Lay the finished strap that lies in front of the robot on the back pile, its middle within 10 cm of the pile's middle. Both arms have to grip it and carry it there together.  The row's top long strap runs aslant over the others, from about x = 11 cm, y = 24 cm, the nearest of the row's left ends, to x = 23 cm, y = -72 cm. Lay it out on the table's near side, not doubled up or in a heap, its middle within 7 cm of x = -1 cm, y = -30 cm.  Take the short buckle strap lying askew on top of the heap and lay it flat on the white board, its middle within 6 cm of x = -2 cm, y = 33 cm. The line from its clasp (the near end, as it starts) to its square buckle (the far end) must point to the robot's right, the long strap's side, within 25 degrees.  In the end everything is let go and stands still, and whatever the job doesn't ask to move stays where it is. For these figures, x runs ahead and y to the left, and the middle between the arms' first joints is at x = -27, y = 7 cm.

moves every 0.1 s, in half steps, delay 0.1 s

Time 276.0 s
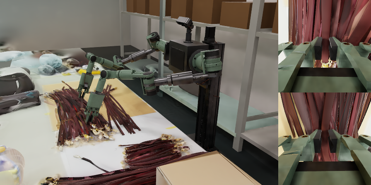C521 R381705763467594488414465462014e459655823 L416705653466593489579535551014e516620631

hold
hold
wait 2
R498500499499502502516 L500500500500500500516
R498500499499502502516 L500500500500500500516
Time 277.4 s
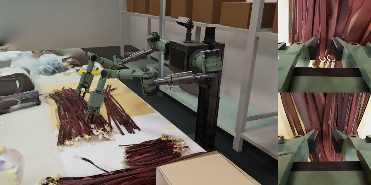C521 R381702764466593488414464464027e459654825 L418702653466593489578535552028e516619628

R515432549 L555430508
R514434565 L568432507
R514438569 L572436507
R513448564 L565446507
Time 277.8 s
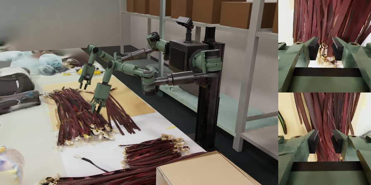C521 R383687775466593488414464464027e457650832 L430688656466593489578534552028e515614614

R512454554 L556452506
R507476529 L529472503
R502494508 L507492500
hold
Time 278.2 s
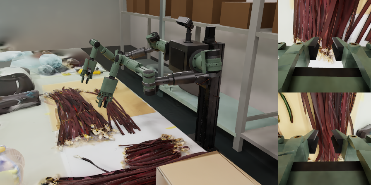C521 R385679784466593488414464465027e456647839 L439680657466593489579535551028e516612607

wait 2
L514514497501500496500e502508494
L553550497502504489500e511530473
L603590494503510481500e523556448
L651622486506514473500e535578430
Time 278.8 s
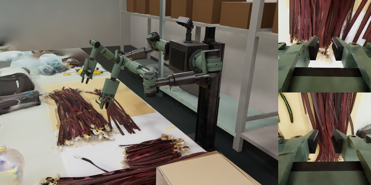C521 R385679784466593488414464465027e456647839 L446686657470595491581531550028e518615603

L685626482507514468500e549586420
L700614478507514468500e557584422
L692592479506514470500e559574429
L660566480504512476500e551558445
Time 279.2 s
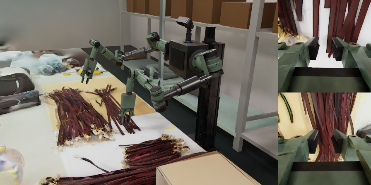C521 R385679784466593488414464465027e456647839 L489712654493600498591507540028e528632588

L601536486504508486500e536534464
L541514493502502494500e516514484
L507504497
hold
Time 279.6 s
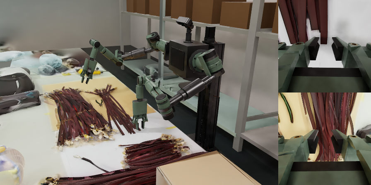C521 R385679784466593488414464465027e456647839 L503718652501600500593499537028e534638581

hold
hold
R504526534503502492500e507502519
R520590622509502475500e528508569
R546644719514504461500e553510622
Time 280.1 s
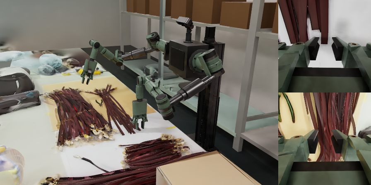C521 R387688793473596490412471463027e460647846 L503718652501600500593499537028e534638581

R572650770514508457500e571500646
R581616754511510462500e566484631
R560564673507510476500e546482586
R525522570501506491500e518492534
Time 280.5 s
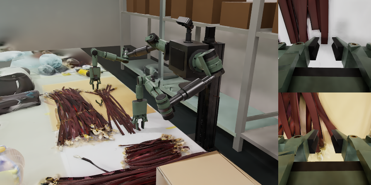C521 R401713843499600500405500467027e470647868 L503718652501600500593499537028e534638581

R504504512
hold
hold
hold
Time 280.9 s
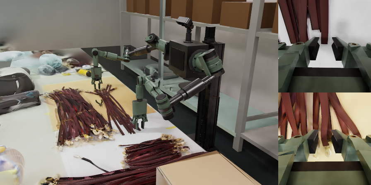C521 R402713844500600499405500468027e472646871 L503718652501600500593499537028e534638582

R500504500 L499502502
R502510501500502500500 L497506501500502500500
R503510502501504498500 L497508501
R503508502 L497508501
R499508502500502500500 L497508501
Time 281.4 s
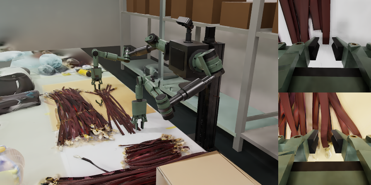C521 R402714843500600499405500468027e472647871 L502718651500600500593500537028e533638582

R499508502 L497506501
R500506500 L499506502
R502508501 L500506500
R500508500 L500506500
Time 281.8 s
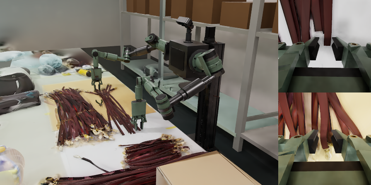C521 R402715843500600499405499469027e472647871 L501719651500600500593500537028e533639582

R500508500 L500506500
R500506500 L500506500
R500508500 L502506501
R500508500 L500506500
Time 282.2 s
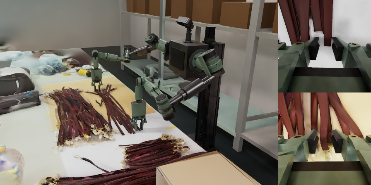C521 R402717843500600499405499469027e473648870 L501720651500600500593500537028e534639582

R500508500 L500506500
R500506500 L500506500
R502508501 L502506501
R502508501
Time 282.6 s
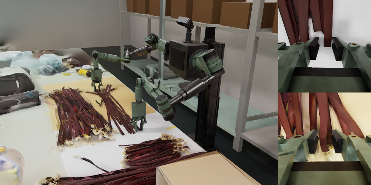C521 R402718843500600498405499469027e473648870 L501721651500600500593500537028e534640582

R500508500 L499502502
R500508500 L499500502
R499506502
hold
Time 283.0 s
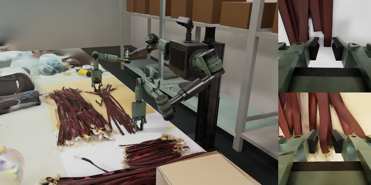C521 R402720843500600498405499469027e473649870 L501721651500600499593500537028e534640582

L500500500
R500500500
hold
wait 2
R499500502500502500473 L499500502500502500472
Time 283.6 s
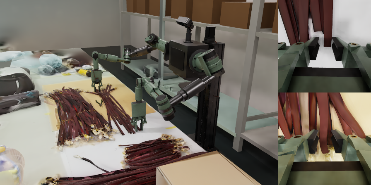C521 R402720843500600498405499469027e473649870 L501721651500600499593500537028e534640582

R500500500500502500473 L501500503500502500472
R502500501500500500482 L499500502502502501483
R502500501500500500483 L500500500500500500487
R502500501500500500482 L502500501500500500487
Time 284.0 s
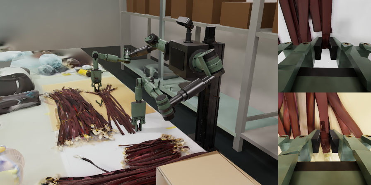C521 R401719843499600498405498470019e473649870 L500721651499600499593501536014e534639582

L502502501500500500487
hold
L500500500
hold
hold
R500500500 L500500500
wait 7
R500470500 L502470501
R500440500 L502440501
R503420507 L498420503
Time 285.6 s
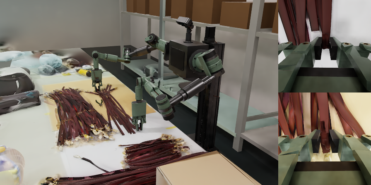C521 R403717844500600499405500470018e473648871 L502718652501600500593499536014e533638582

R504410508 L499412504
R527418528499504502490 L506418516500504500490
R549428545499506502490 L508428527500508500490
R554446553500506500490 L510444528499506502490
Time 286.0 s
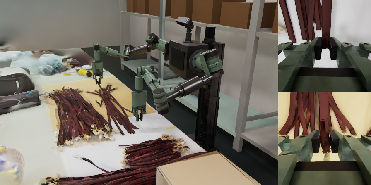C521 R406699847499600498404499471018e473641876 L502701654500600499594500535014e529630583

R547456546502506501490 L509454526499506502490
R535474533 L507472519
R525486524 L504484512
R520490521500502500490 L505490511500502500490
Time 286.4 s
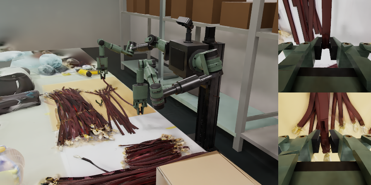C521 R416692856500600499403499474018e481636887 L504693659500600499595500532014e525625587

R518490519 L505490511
R513492513500502500490 L503492507
R514498512 L503498507500502500490
R519504515500502500490 L505504511
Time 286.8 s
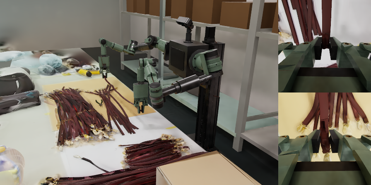C521 R420690859500600498403499475018e485634891 L504691660500600499595500531014e524624589

R521506519 L504506512500504500490
R520506521500504500490 L504506512
R521506519 L505506511
R517506514 L504504508500502500490
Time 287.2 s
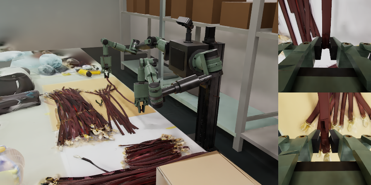C521 R424692863500600498403499478018e490633895 L506692663500600500596500529014e524625591

R514508514 L503508509
R516512516500502500490 L504514512500502500490
R518514517 L505514511
R519516515500504500490 L505514511500504500490
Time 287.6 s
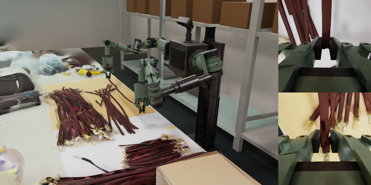C521 R428693866500600498402499479018e495632898 L506694665500600500596500527014e523626592

R519514515 L503514509
R519514515 L503514509
R519514515 L503514509
R519516515500502500490 L505516511500502500490
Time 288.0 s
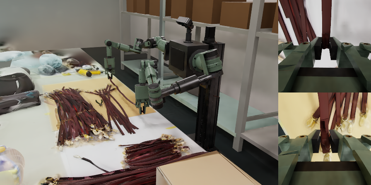C521 R431696869500600498402499481018e500632900 L507697667500600500597500525014e523627594

R518514517 L505516511
R516514516500502500490 L503514509500502500490
R517514514500504500490 L503512509
R519514515 L505514511500504500490
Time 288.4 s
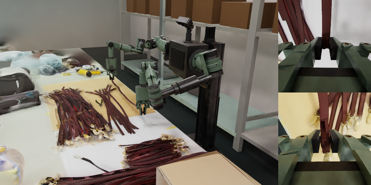C521 R435699872500600498402499482018e504632902 L508699669500600500597500524014e523629595

R518514517 L505516511
R518516517500502500490 L505516511
R517514514 L503514509
R517514514 L503514509500502500490
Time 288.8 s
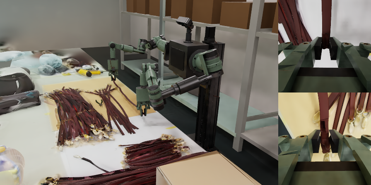C521 R439703876500600498401499484018e510634903 L509703672500600500597500522014e523631597

R517514514500502500490 L503514509
R519516515 L505514511500504500490
R518514517500504500490 L505514511
R516512516 L503514509
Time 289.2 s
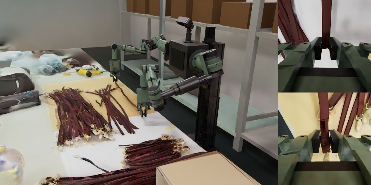C521 R443706879500600498401500486018e515635904 L510706673500600500598500521014e524633599

R517514514 L503514509
R517516514 L503516509500502500490
R516516516500502500490 L504516508
R514514514 L504514508500502500490
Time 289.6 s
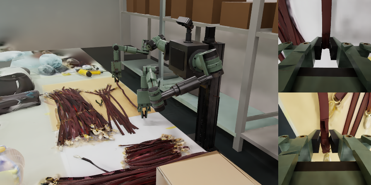C521 R446708881500600498401500487018e519636905 L510708675500600500598500520014e524634600

R516512513500502500490 L503512509
R509508508 L503508507
R506510506 L502510504
R507512504 L501514503500502500490
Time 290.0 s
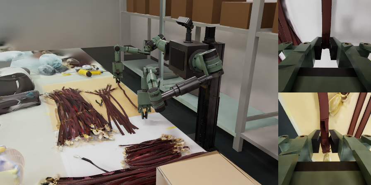C521 R449711884500600498401500488018e522637905 L511711677500600500598500519014e524636602

R507514504 L502514504
R504514505500502500490 L502512504
R504510505 L502512504
R505510503 L501510503
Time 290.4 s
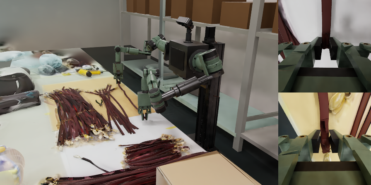C521 R450713884499600498401499488018e524638905 L511713677500600500598500518014e524637602

R503510502 L502508501
R502508501 L502508501
R501506503 L501506503
R501506503 L501506503
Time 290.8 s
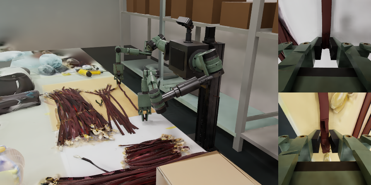C521 R450715885499600498401499488018e525639905 L511715678500600500598500518014e525638602

R500506500 L502508501
R500506500 L502508501
R499504502 L500506500
R499504502 L500504500
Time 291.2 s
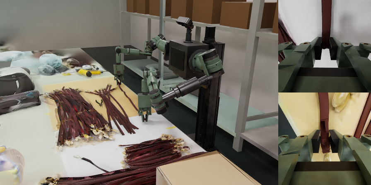C521 R450716885499600498401499488018e525639905 L511717678500600500598500518014e525639603

R500504500 L500504500500502500490
R500504500 L500506500
R500504500 L499506502
R500506500 L502504501
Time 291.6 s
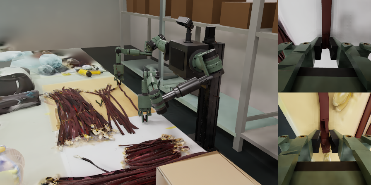C521 R451717886499600499401499488018e526639905 L511717678500600499598500518014e525639603

R500506500 L502504501
R500504500 L500506500
R498504499 L501506503
R499504502 L501504503
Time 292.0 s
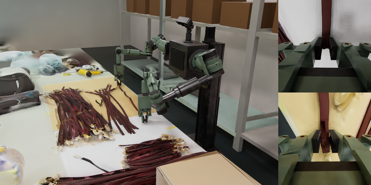C521 R451718886499600499401499488018e526640904 L511718678500600499598500518014e526640603

R499504502 L500504500
hold
hold
hold
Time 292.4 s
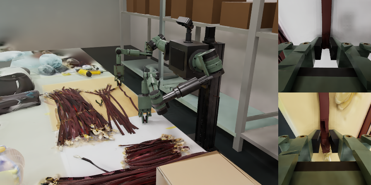C521 R451719886499600499401499488018e526640904 L512719678500600500598500518014e526640603

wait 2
R500500500500502500514 L500500500500500500516
R500500500500502500512 L500500500500500500516
R500500500500500500511 L500500500500500500514
L500500500500500500505
hold
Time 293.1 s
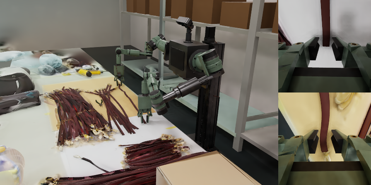C521 R451719886499600499401499488028e526640904 L512719678500600500598500517028e526640603

hold
hold
R501474498 L500474500
R499446497 L501446498
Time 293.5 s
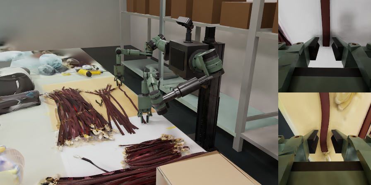C521 R451718886500600499401499489028e526640904 L512719678500600500598500518028e525640603

R496440492500500500518 L497440491
R496448485500500500518 L495446482
R493458481500500500528 L496456478
R493466481500500500518 L497466479
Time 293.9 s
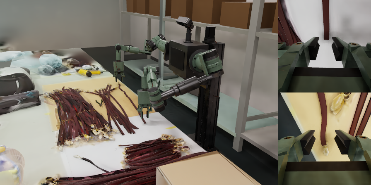C521 R451707884500600499401500489045e524636906 L511708676500600500598500517028e524635601

R493468481500498500527 L498468477
R495468482500498500519 L497468479
R497482491500500500513 L496482488
R498494499 L499494497
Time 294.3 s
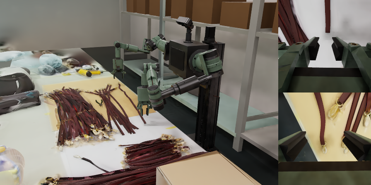C521 R449701881500600499401500489074e521633906 L511702672500600500598500518028e523631598

R500500500
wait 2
L498498499500498500500e501504498
L498494496502490501500e508514496
L494490491505478503500e514530490
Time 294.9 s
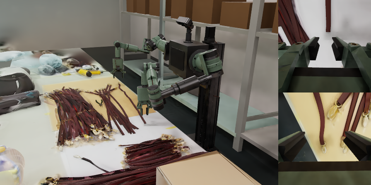C521 R450701880500600499401500489074e520633906 L510700672499600500598501521028e524633597

L491484484507466504500e523546487
L488482475508456506500e531558487
L487482462508446506500e539566485
L487482448509436504500e547574483
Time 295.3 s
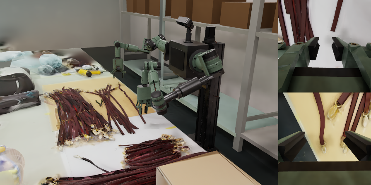C521 R450701880500600499401500489074e520633906 L508696666494600505586502552028e530643594

L489486430511428502500e557578483
L495492410510420499500e565582481
L505500392508412498500e572580483
L518508380508408496500e578578485
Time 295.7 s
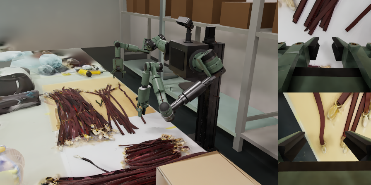C521 R450701880500600499401500489074e520633906 L506694647490599506541498591028e543658590

L534518374507408493500e583574488
L551524370504408491500e583568491
L565528375501410488500e578558495
L574528386502418487500e574550497
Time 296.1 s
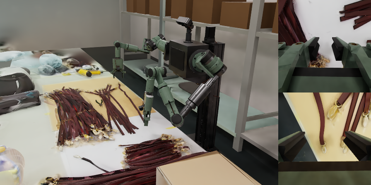C521 R450701880500600499401500489074e520633906 L515698620492600503473495596028e559672588

L576528401500428486500e567542497
L569524421499440487500e556532499
L556516446498458492500e542522502
L536510468499476494500e526514501
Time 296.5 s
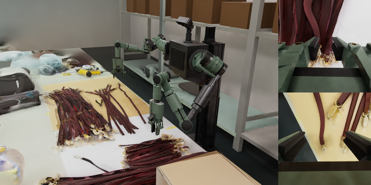C521 R450701880500600499401500489074e520633906 L529702603500600500434500575028e570679587

L515504488499490497500e510506499
L504502498
hold
hold
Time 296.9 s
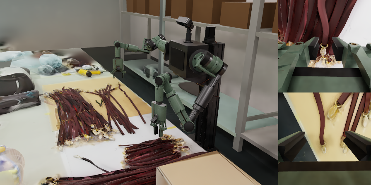C521 R449701880500600499401500489074e520633906 L531703602500600500431500572028e573680587

hold
L504512498
L506524499500498500500
L506526499
L503516499e522492464
L503514499e521486458
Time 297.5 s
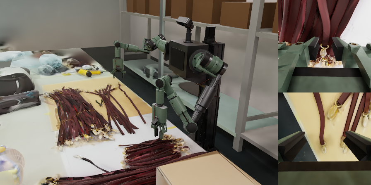C521 R449701880500600499401500489074e520633906 L531706602500600500430500571028e576681586

L502518497
L501512498
L503508499
L500510500e512492479
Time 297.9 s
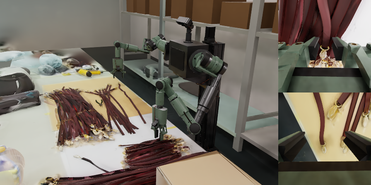C521 R449701880500600499401500489074e520633906 L532709602500600500430500572028e580680581

L500506500500498500472e509492479
L501502498500498500472
L500500500500500500483
L501500498500500500491
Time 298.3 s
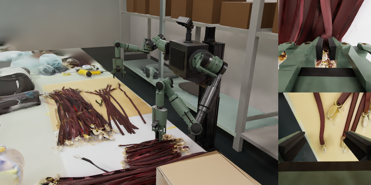C521 R449701880500600499401500489074e520633906 L531710602500600500429500571010e581679579

L501500498500500500491
L500500500500500500491
L500488500
L500476500
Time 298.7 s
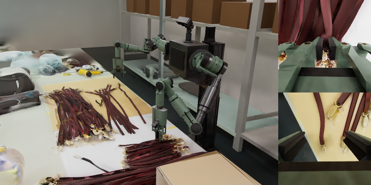C521 R449701880500600499401500489074e520633906 L532710602501600500429501571010e580678579

L500464500
L500454500e463472480
L497470501e477476477
L498490496
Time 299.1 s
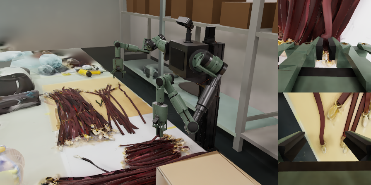C521 R449701880500600499401500489074e520633906 L532703602501600500429501570010e576676578

hold
hold
hold
L500474500
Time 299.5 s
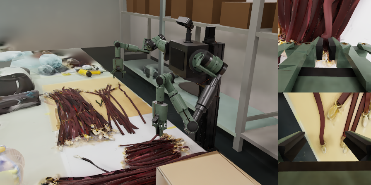C521 R449701880500600499401500489074e520633906 L532702601500600500429500571010e574675577

L500446500
L494418501e430452487
Re500500500 L494446501e460452466
L495440497499506502491
